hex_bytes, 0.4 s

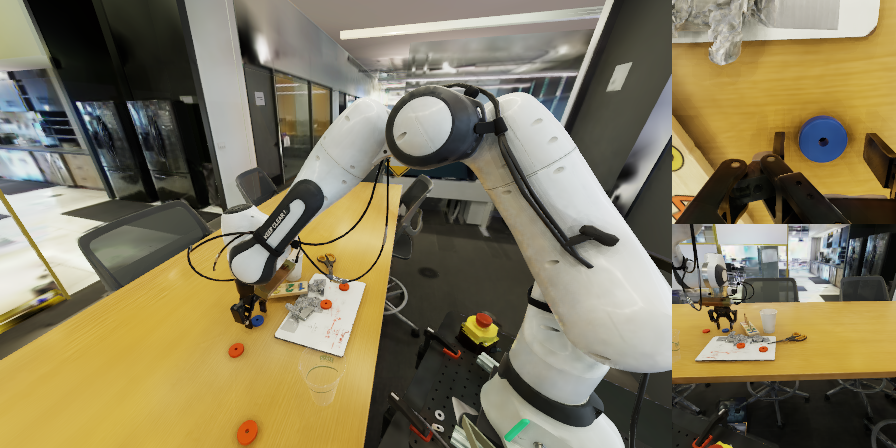R -233 546 506, 0 100 -2, -35 -2 -94, 58. Camera 565, 0 43 90, 100 0 0

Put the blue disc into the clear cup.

7E98008187E68068014B7
